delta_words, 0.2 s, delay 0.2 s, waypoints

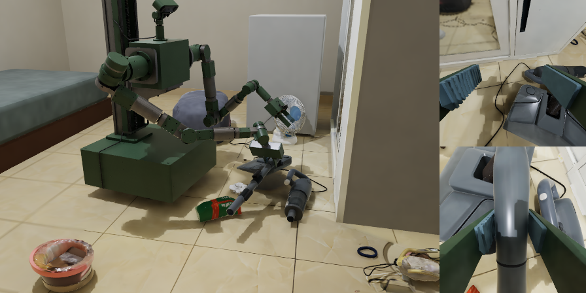R 261 750 1803, 30 83 47, 89 -6 -46, 38. L 380 593 2006, 68 67 -31, -40 -2 -92, 86. Base. Camera 918, 0 34 94, 100 0 0

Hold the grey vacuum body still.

R right 12 up 29 near 18 tipaway 0 close 20 L tipaway 0 B500500500
